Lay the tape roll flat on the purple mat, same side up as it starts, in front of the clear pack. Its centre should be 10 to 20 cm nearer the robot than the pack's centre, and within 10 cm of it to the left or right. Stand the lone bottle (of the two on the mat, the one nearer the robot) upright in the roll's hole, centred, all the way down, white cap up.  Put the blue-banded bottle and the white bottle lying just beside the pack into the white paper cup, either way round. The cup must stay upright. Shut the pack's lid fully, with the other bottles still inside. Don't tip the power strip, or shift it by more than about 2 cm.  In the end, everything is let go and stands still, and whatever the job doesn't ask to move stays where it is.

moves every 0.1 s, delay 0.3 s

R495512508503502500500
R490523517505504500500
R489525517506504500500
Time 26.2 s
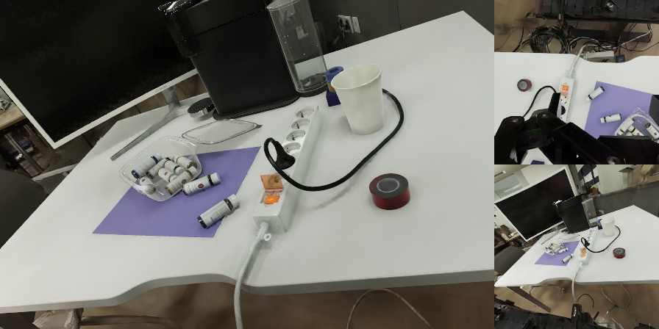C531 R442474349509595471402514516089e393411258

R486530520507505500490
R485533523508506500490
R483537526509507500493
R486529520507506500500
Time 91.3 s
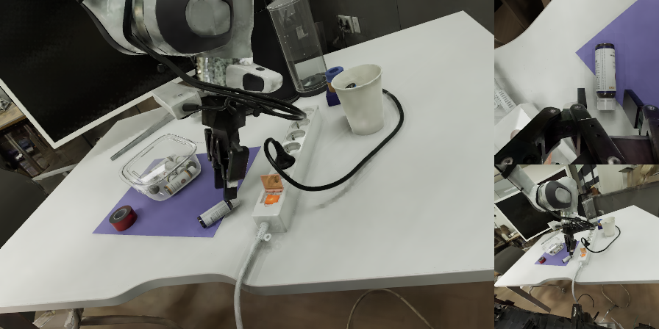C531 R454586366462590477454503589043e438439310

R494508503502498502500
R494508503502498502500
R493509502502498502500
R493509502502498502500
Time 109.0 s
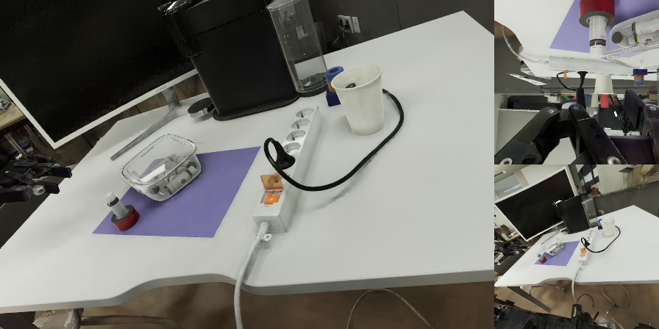C531 R380560383589545493507501600045e360441319

hold
hold
hold
hold
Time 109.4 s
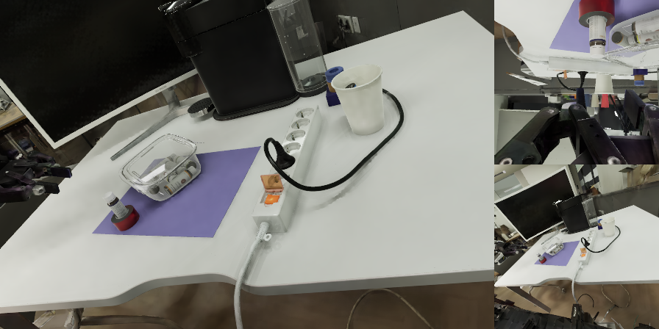C531 R380560383589545493507501600045e360441319

hold
hold
hold
hold
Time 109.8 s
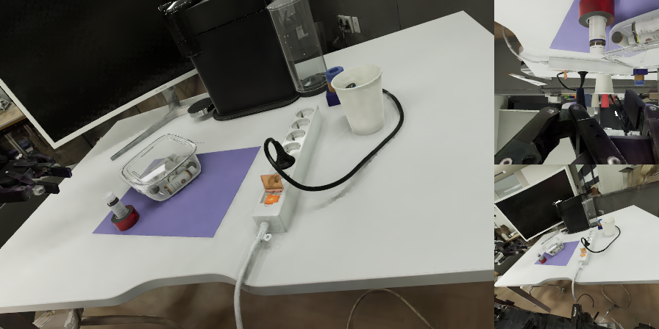C531 R380560383589545493507500600045e360441319

done
